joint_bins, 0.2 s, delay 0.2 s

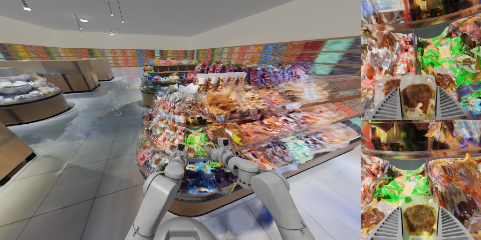R joints -72 -15 -2 -143 24 -59 -15, 538 -189 1018, 85 10 -52, 11 -99 -1, 66. L joints 67 1 34 -137 4 66 22, 508 13 1005, 82 -11 -56, -21 -97 -12, 65. Base. Camera 53 25 1551, 84 -1 -55, 0 -100 1

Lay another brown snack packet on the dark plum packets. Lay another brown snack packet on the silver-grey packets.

122 128 127 125 125 131 125 136 134 134 121 122 125 125 122 134 128 128 128
